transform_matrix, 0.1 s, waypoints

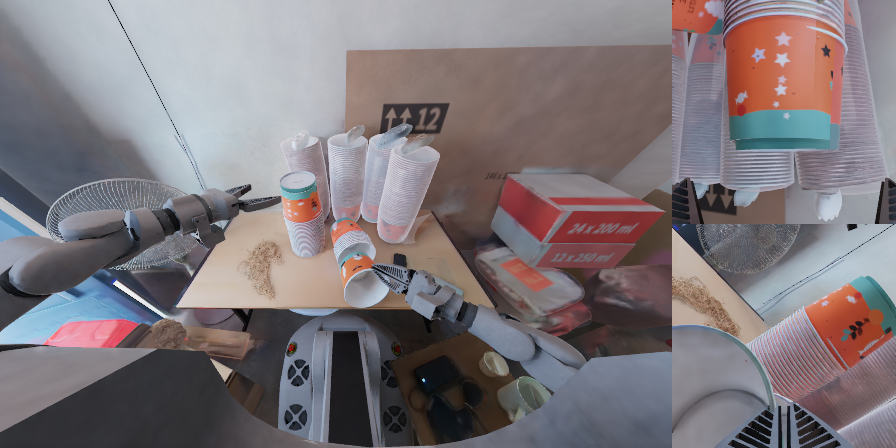R 249 -97 195, 64 76 -16, 50 -25 82, 4. L 383 258 392, 84 -48 -26, 50 87 1, 119. Base. Camera -110 22 708, 74 2 -67, 1 -100 -1
right matrix: -0.583 0.505 0.636 0.249 0.604 -0.255 0.755 -0.097 0.543 0.825 -0.156 0.195; gripper: 0.004
left matrix: -0.221 0.499 0.838 0.383 0.140 0.867 -0.479 0.258 -0.965 0.011 -0.261 0.392; gripper: 0.119
base: 0.000 0.000 0.000

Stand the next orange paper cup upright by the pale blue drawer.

right matrix: -0.468 0.645 0.604 0.252 0.560 -0.313 0.767 -0.088 0.684 0.697 -0.215 0.204; gripper: 0.002
left matrix: -0.213 0.503 0.837 0.383 0.145 0.864 -0.483 0.258 -0.966 0.019 -0.257 0.392; gripper: 0.120
base: -0.001 0.000 0.000
